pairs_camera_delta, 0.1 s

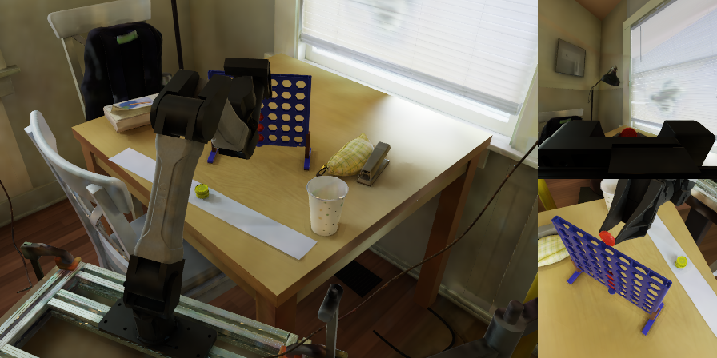R -25 -263 1156, 12 -87 48, 99 7 -11, 27. Camera 726, 0 -81 -59

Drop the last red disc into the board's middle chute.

position x=+0 y=-10 z=-1 rotation rx=+0.4 ry=+0.0 rz=-0.1 grip=-16
